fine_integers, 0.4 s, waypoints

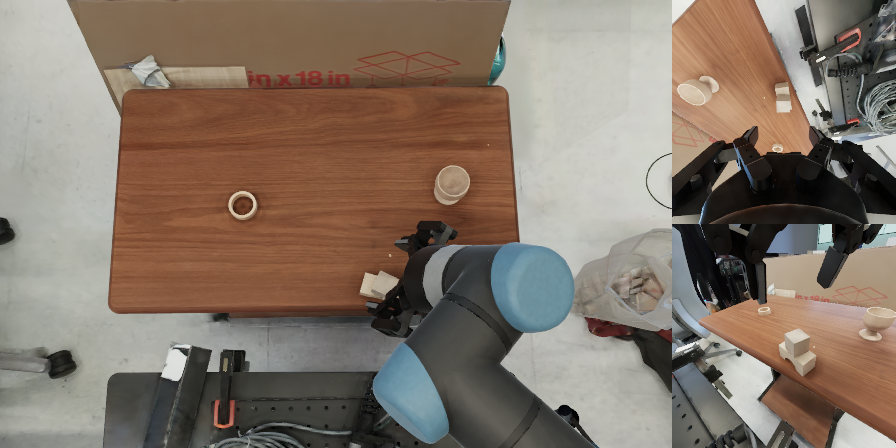R 453 -80 130, 16 37 -91, -92 40 0, 78. Camera 316 -23 972, 23 2 -97, 4 -100 -1
45329,-7975,12992,-15160,23188,3232,7820

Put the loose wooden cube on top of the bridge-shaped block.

45236,-7992,14238,-15154,23219,3270,8467
